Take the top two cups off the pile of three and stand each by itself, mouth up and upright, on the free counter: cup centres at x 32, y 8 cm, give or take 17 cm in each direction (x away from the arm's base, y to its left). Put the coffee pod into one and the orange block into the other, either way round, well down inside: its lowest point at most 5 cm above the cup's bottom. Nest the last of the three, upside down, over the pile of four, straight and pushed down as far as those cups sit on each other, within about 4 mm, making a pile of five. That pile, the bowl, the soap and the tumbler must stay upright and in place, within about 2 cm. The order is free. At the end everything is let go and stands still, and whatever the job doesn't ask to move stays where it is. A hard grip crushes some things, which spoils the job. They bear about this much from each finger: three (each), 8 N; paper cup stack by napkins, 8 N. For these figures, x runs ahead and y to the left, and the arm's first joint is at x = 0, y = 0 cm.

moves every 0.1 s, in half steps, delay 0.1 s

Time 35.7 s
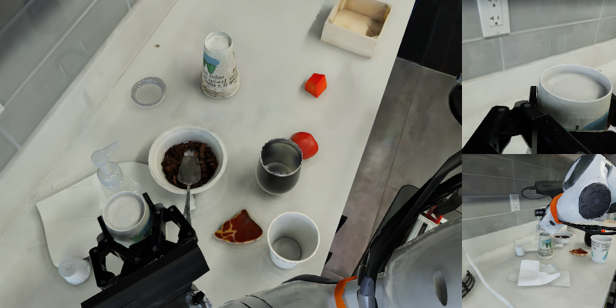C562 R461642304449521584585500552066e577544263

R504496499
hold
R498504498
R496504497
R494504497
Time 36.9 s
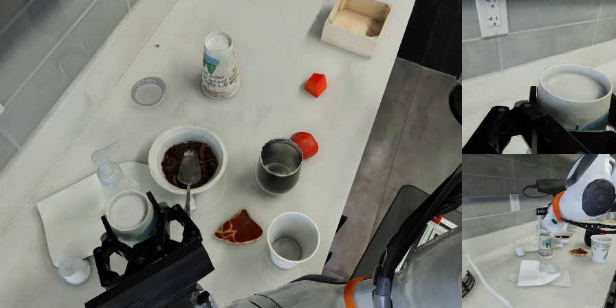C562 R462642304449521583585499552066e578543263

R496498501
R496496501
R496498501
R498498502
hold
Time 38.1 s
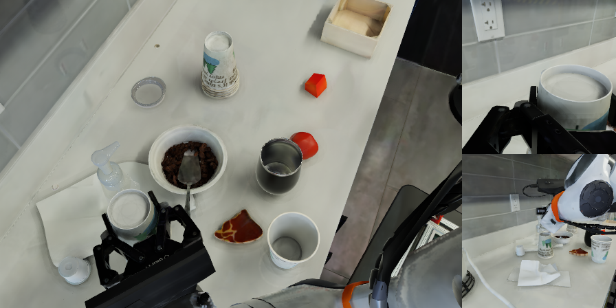C562 R465641304453518586588503548066e578544262

R577498468502516521500
R581500468504516523500
R589502472503518527500
R584502475503518525500
R587510469503518527500
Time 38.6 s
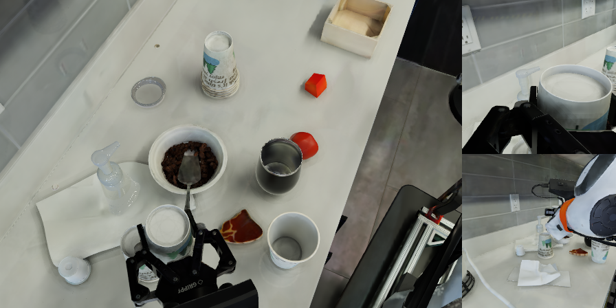C562 R479642298463511592592516535066e578544259

R587516469505520527500
R578518474503518525500
R578528472503518525500
R580534472505520527500
R561526479504516521500
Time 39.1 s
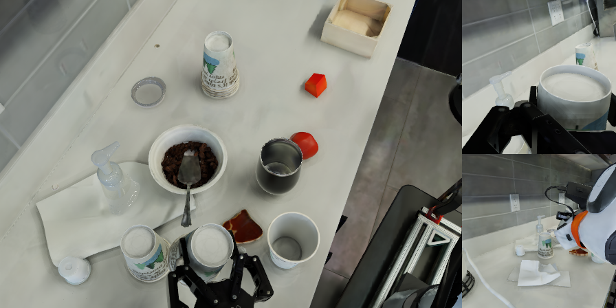C562 R494646294475505597593529523066e573545257

R551526479505514519500
R542526479503514519500
R530516483496512544500
R517510485492506568500
R506502489485504605500
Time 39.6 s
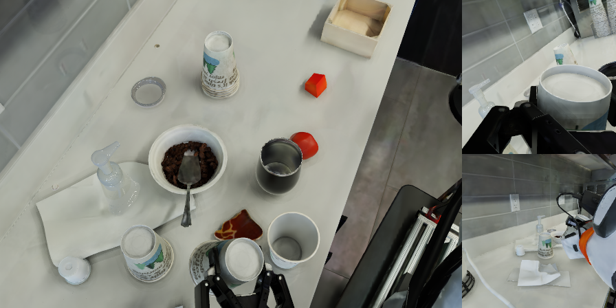C562 R502651291482502598587547515066e566547256

R503496492480502631500
R501492494476502650500
R501492494475502658500
R501492494472502664500
R501492494471502668500
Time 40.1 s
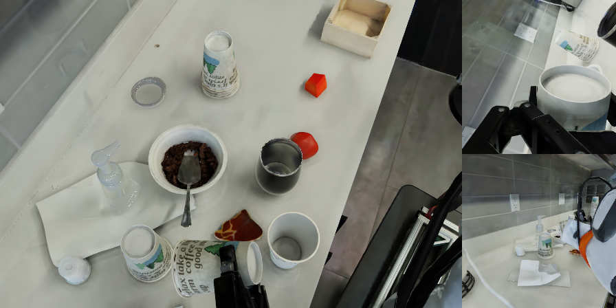C562 R502652291483501598521598503066e564547256

R503492496470502671500
R503492496470502673500
R503492496469502675500
R502492498471502678500
R502492498474500662500
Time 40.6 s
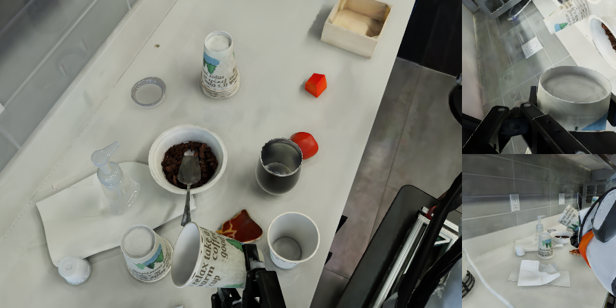C562 R502652290483501599432572487066e564547255

R502492498477500646500
R502510500481502602505
R502530500485500558505
R502558500480500523510
R500580500470500507506
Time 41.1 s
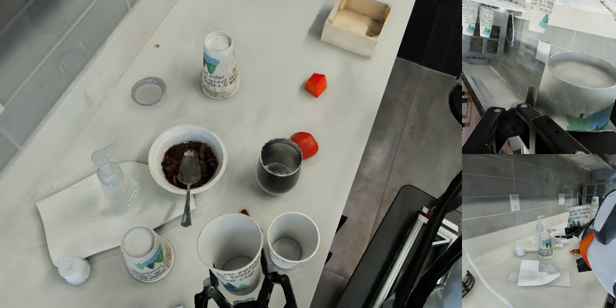C562 R502654290483503598403518483072e563547256

R498594502465500500510
R499594504466500498505
R503586507476500498505
R502580509486500499500
R501572508492498499500
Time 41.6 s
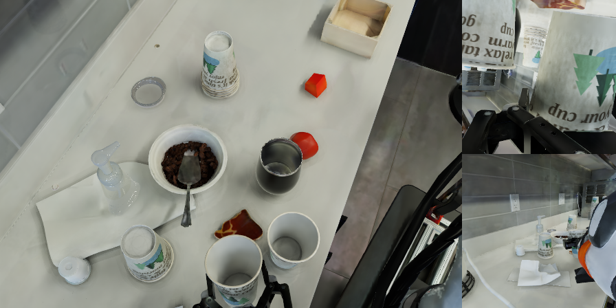C562 R503669289484519597403515481083e558549256

R495566507
R491558504
R490548500
R489536492
R490524488
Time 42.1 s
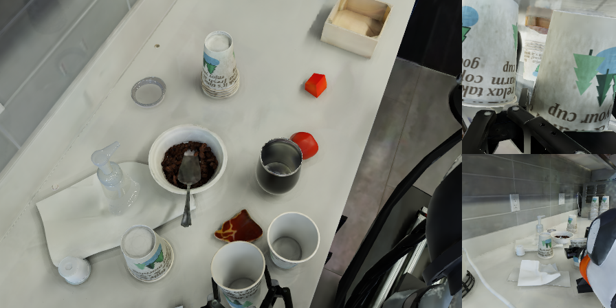C562 R504678289485521597403516481083e550553256

R491516484
R492510486
R494506491
R493502493
R501500496502496502506
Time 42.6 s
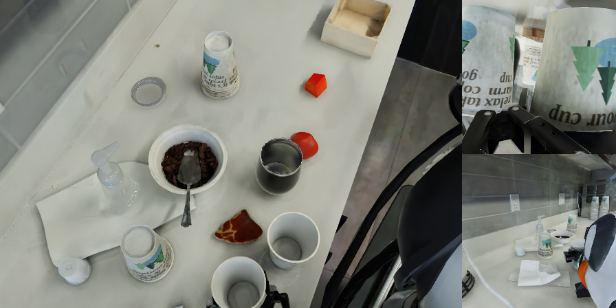C562 R503680288485522596403516481083e547554256

R507500497502496502506
R513500498502496500505e513496484
R513498498e515494483
R512498500
R512498502
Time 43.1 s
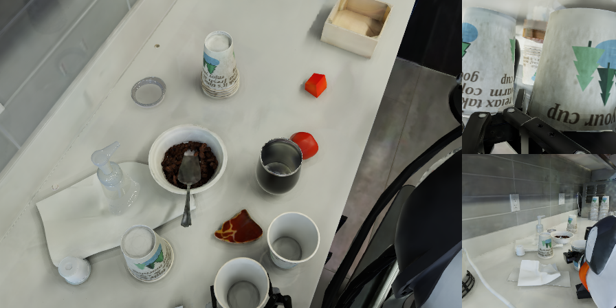C562 R504680287484521596403516480088e547555255

R509498504
R509498506
R509498506
R508498503
R504498501
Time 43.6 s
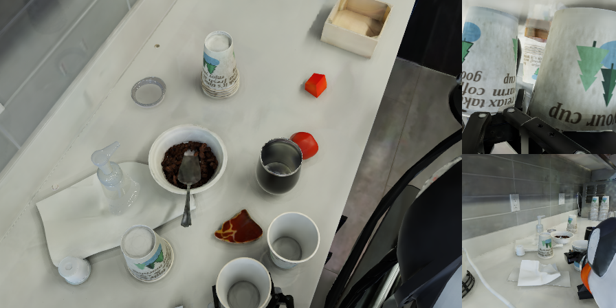C562 R505680287484520597403516480088e547555254

hold
R500496500
R500496500
hold
hold
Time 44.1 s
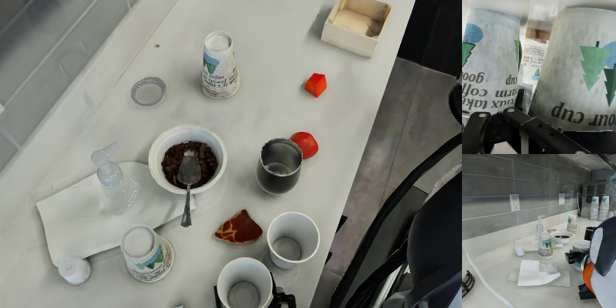C562 R505680287483521596403515480088e548554253

hold
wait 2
R501500486
R503498472
R508490449
R507480430
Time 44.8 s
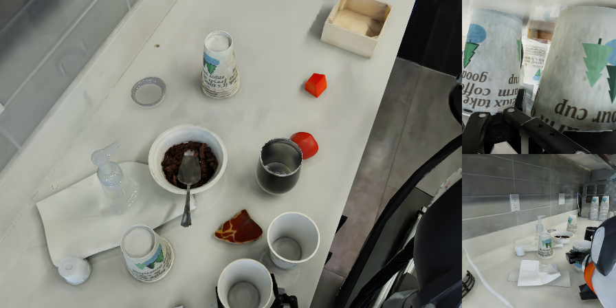C562 R507680285484522596403515480088e550553253

R504448423501498494500
R501416427506496487500
R497384451509492471500
R495364473512490459500
R496354491513488452500
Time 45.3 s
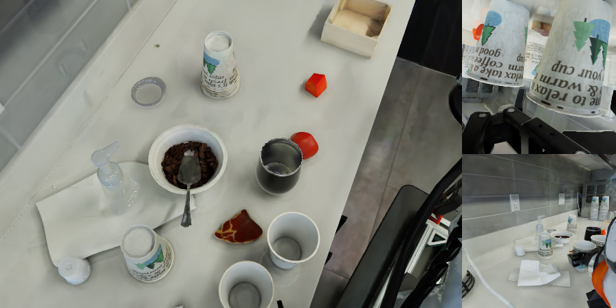C562 R508670273484524596406526477088e560550252

R500348502516486448500
R483388517500490465488
R466428528485496483488
R444466540469502494491
R429488552458508498500
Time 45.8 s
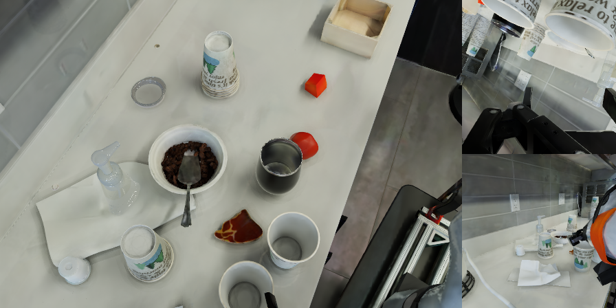C562 R503653274483531593414541471076e581544257

R418496558453510501500
R414496557451510503500
R409494554450508505500
R407494552452508505500
R409496550453510503500
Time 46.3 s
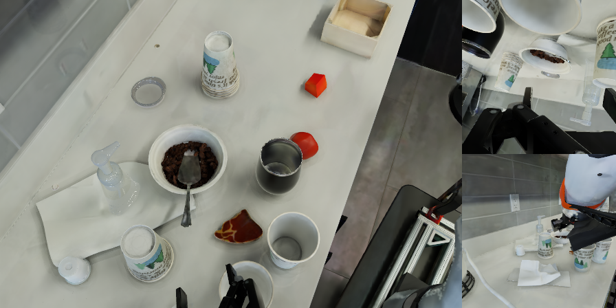C562 R488653282485560579411527463076e590543262

R409500550451510501500
R409502550451510501500
R407506554451510501500
R409520554453512501500
R415536553455510500500
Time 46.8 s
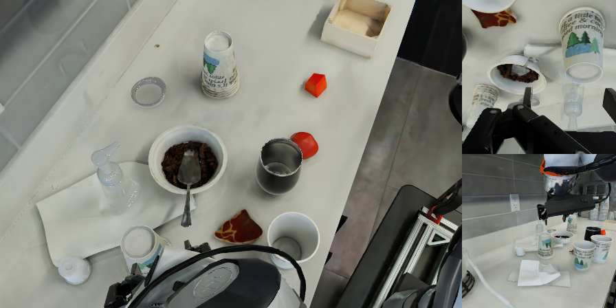C562 R473651289484582555408508462076e589543266

R435540545468508496500
R452554540477506494500
R466558530483506493500
R473560525485504493500
R479558527489504492500
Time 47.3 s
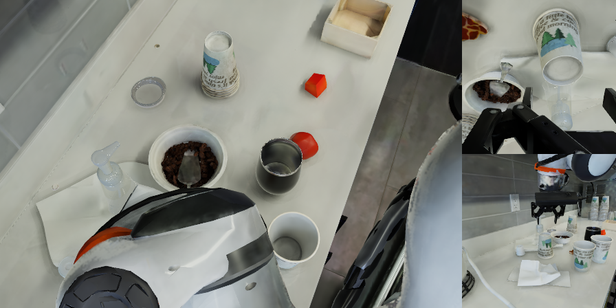C562 R464656293484591538407498464076e582543269

R483548527493504493500
R487544526496502491500
R489542524499502492500
R491542525501502492500
R491542525501502492500
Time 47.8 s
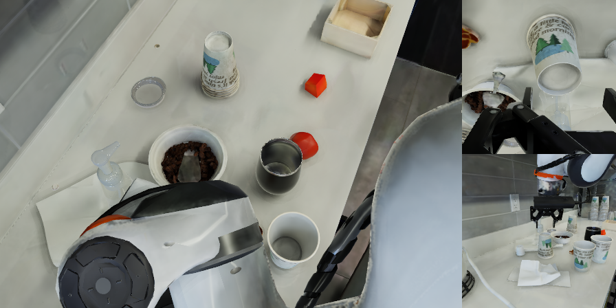C562 R463660294484592534407497465076e578543269

R493544525501502492500
R495538526503502492500
R495534526503502492500
R496528524503502492500
R498524524503502492500
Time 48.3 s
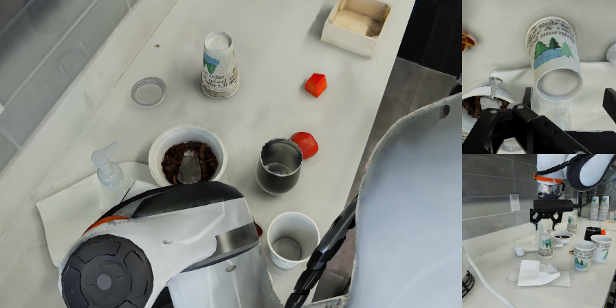C562 R462663294484593533407496465076e575544269

R498524524503502492500
R498524524503502492500
R496522522503502492500
R495516515505500495500
R497506508505498497500
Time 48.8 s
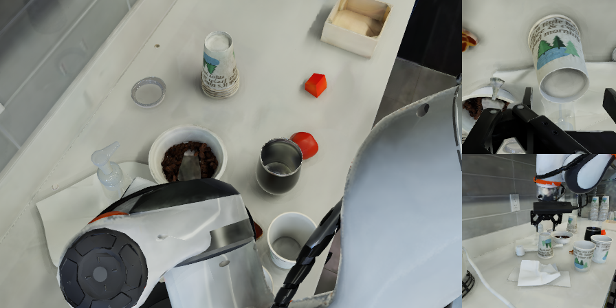C562 R462666297486593534406499466076e573544270

hold
R502494498
R505494497
R506494499
R506496499
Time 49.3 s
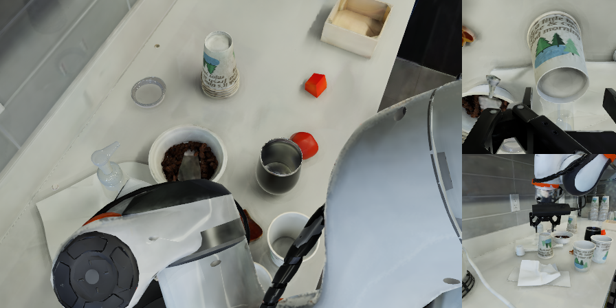C562 R461667297486593535407500464076e571544270

R508496499
R508496499
R506496499
R506496499
R504496499
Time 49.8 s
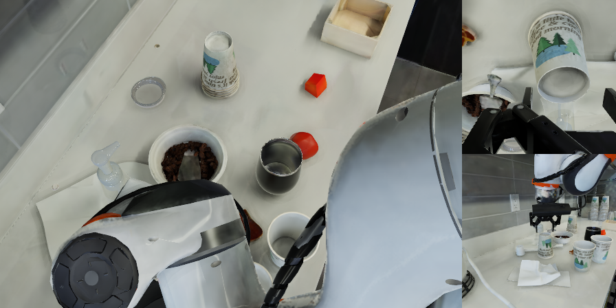C562 R461666297487593536407500464076e571544270

R504498499
R504500499
R504502499
R504504499
R502504498
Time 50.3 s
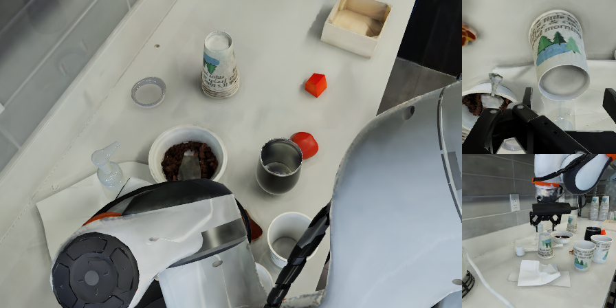C562 R462666297487592536406500465076e572544270

hold
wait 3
R495514505
R490530512
R490542512
R488552510
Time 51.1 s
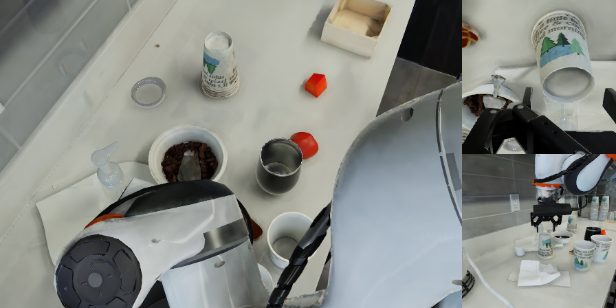C562 R463667298487592536406501465076e571544270

R486556508498500502492
R485552503498500502492
R485554503496500501494
R485554503
R485546505
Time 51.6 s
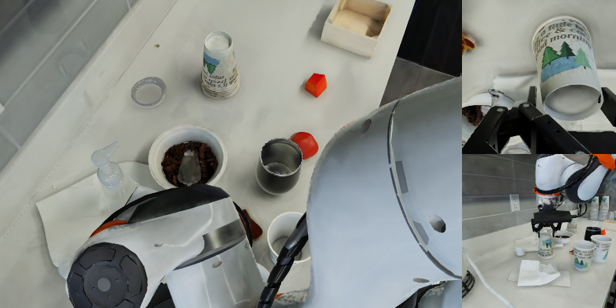C562 R463675298488592536406501466068e566546270

R485544505
R485542505
R485538505
R485536505
R485536505
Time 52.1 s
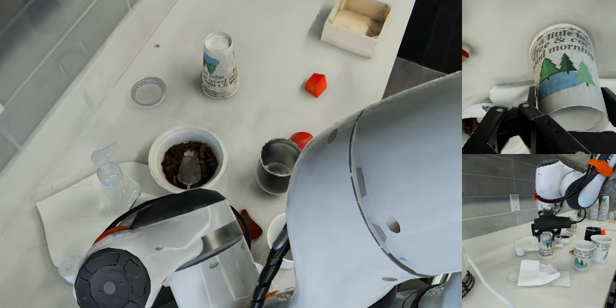C562 R463680298488593536406501466068e562547271

R485534505
R485532505
R484532507
R484526507
R486524508
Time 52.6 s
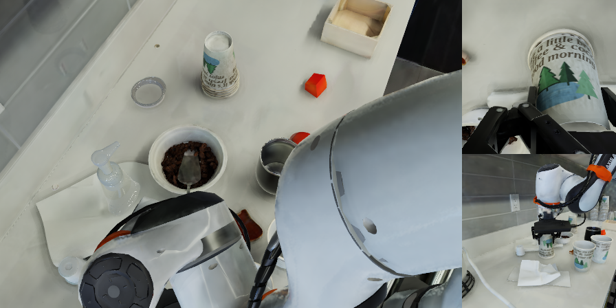C562 R463682298488592536406501466068e560547271

R486522508
R486522508
R486522508
R487522506
R487522506
R489520504
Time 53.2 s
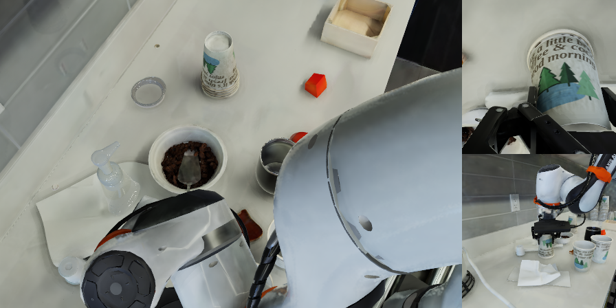C562 R462683298487593535406500466069e560547271

R491520502
R494518501
R494518501
R494518501
R494518501
R494516501
R494516501
R494516501
R494516501
R494516501
R494516501
R494508501
R494500501
R494488501
R494476501
R496452501
R496430499
R500396500
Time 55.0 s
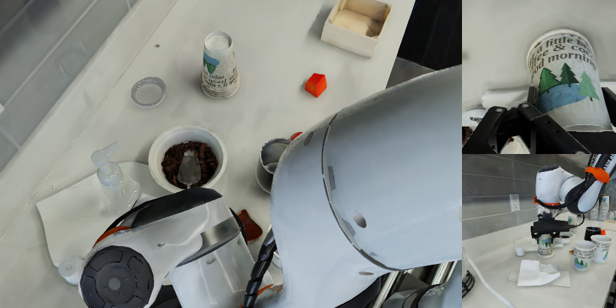C562 R460681299486593535406498466069e562547271

R506366499
R513346496
R520336493
R529346499501496494500
R535360509499496494500
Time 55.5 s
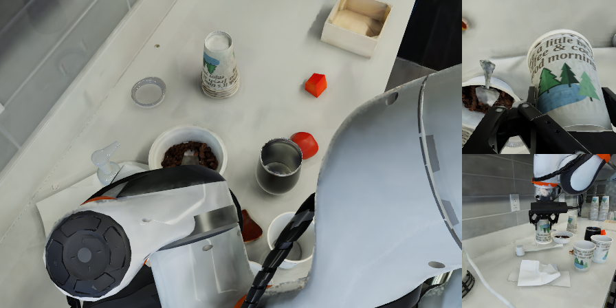C562 R458659302485592536406498467069e572544270

R534402502499496494500
R529440495497496493500
R525468488495496493500
R521484486495498493500
R521486488495498493500
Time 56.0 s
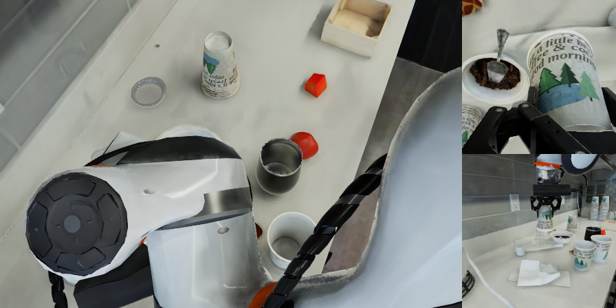C562 R460649304485592537406498466069e580543269

R519486487495498493500
R517484487497498495500
R510484490
R506488491
R501496494
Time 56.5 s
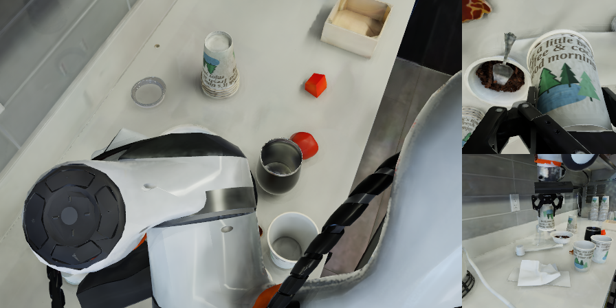C562 R463647303487593535406500466069e582543269

hold
R500504500
R500506502
R500506502
R500506502
R500506502
R500504502
R498504502
R498502502
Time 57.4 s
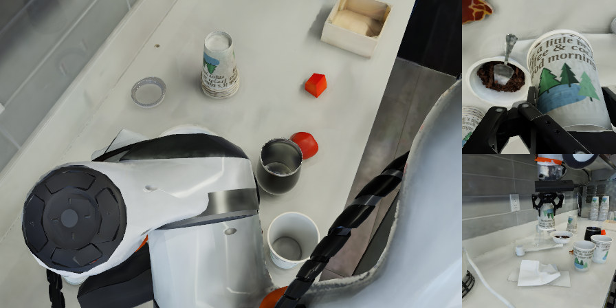C562 R463647302487593535406500465069e583543269

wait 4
R504498523500498500500
R510496543
R520494569500494500500
R525492586500490502500
R524490580502488502500
R528490578501488504500
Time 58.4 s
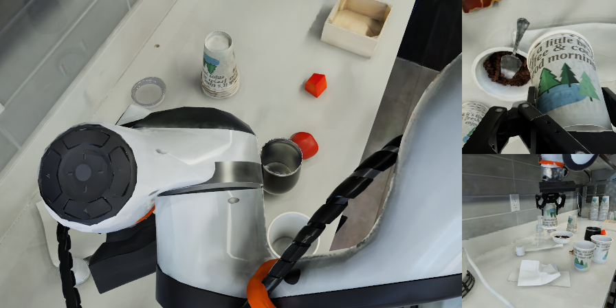C562 R466647314488593535407501465069e583543271

R532488577501488504500
R535486584501486504500
R527486562502488502500
R529486564502488502500
R527486564501488504500
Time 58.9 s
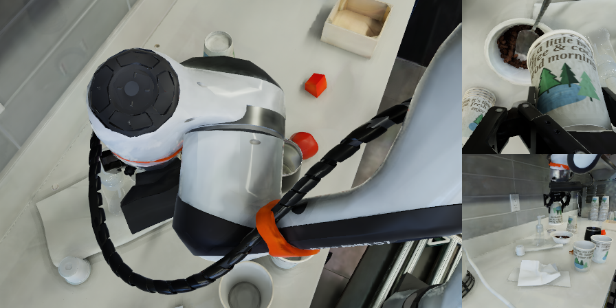C562 R471646328487593534408502460069e585543273

R530486577501488504500
R526488560501490504500
R527488562499490504500
R527488564499488504500
R529486576499488504500
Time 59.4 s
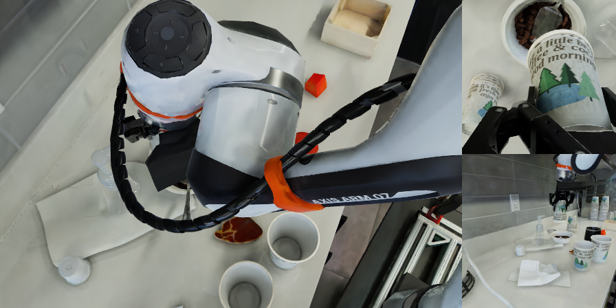C562 R476645341486593534410502457069e587543274

R521486561499490504500
R521486565501490504500
R518484568501488504500
R518482579501488504500
R512484565502490502500
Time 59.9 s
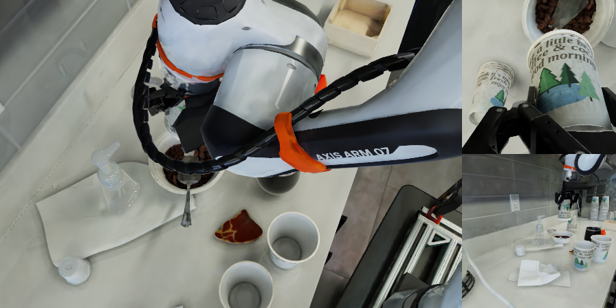C562 R481645354483593532412501452069e588543276

R509486563502492502500
R504490556502492502500
R502492555502492502500
R500492553504492501500
R498492544504494501500
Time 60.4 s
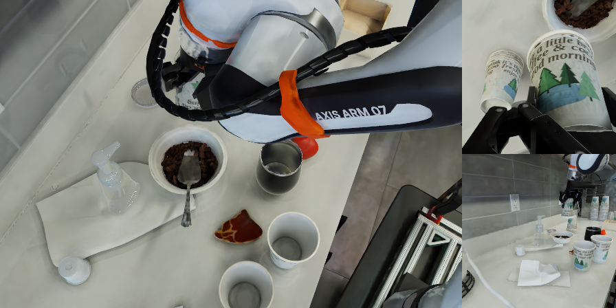C562 R485643363482593531414500449069e588543278

R495492538504494501500
R494492533
R496492532
R496492532
R496492532
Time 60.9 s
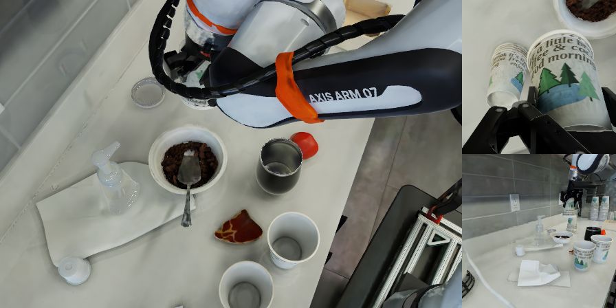C562 R486643368482593531414500448069e586544279

R496492530
R493492525
R492494519
R491494515
R490494512
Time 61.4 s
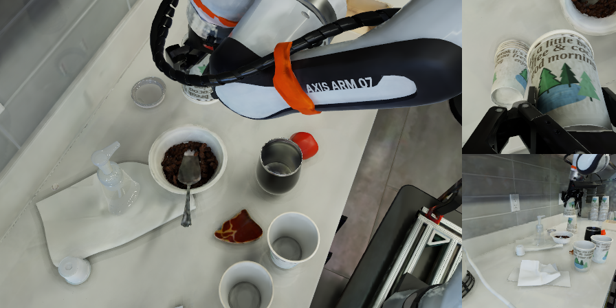C562 R487643370482593531414500448069e585544279

R490494512
R490494512
R492494511
R497496508
R499498504
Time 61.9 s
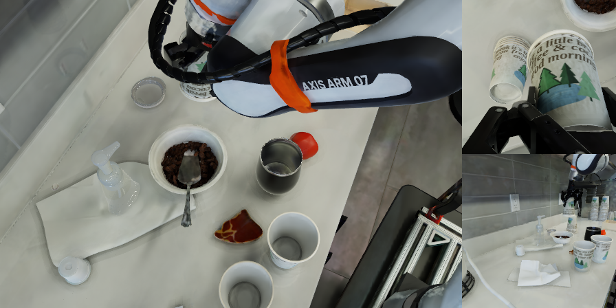C562 R486642371480593532415500447069e585544279

hold
hold
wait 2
R505500519500498500500
R509500540
R516500568500496500500
